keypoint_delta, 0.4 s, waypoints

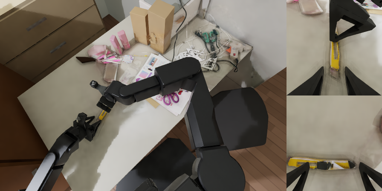R -233 686 259, -42 90 11, 45 10 89, 91. L -289 689 157, 39 61 69, 87 0 -50, 39. Base. Camera 722, -8 92 37, 100 9 0

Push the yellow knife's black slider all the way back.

R500500500498500496502501504 L511504515498499502506499498 B500500500
